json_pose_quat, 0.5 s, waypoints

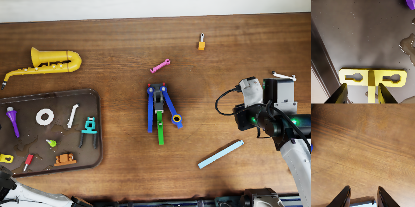R 272 -225 173, 47 13 -87, 26 -97 0, 28. L 196 565 42, 5 3 -100, -16 -99 -3, 31. Camera 27 35 890, 36 -1 -93, -4 -100 0
{"right": {"position": [0.272, -0.225, 0.173], "rotation": [0.033, -0.959, -0.126, -0.251], "gripper": 0.028}, "left": {"position": [0.196, 0.565, 0.042], "rotation": [0.015, -0.996, 0.081, -0.025], "gripper": 0.031}}

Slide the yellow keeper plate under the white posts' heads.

{"left": {"position": [0.194, 0.549, 0.030], "rotation": [-0.004, -0.996, 0.084, -0.024], "gripper": 0.032}}
